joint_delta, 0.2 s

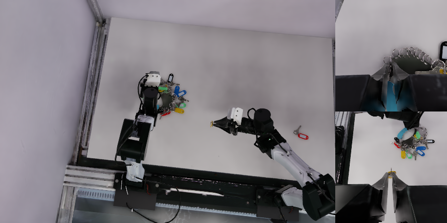R joints 32 85 46 17 -48 -16, 270 3 172, 12 96 -25, 99 -13 -2, 3. L joints -5 109 39 46 -16 7, 454 320 36, 90 20 -38, 12 -97 -21, 7. Camera 11 173 1369, 23 3 -97, 11 -99 0

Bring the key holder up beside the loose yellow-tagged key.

R500500500500500500497 L500501502497506504498
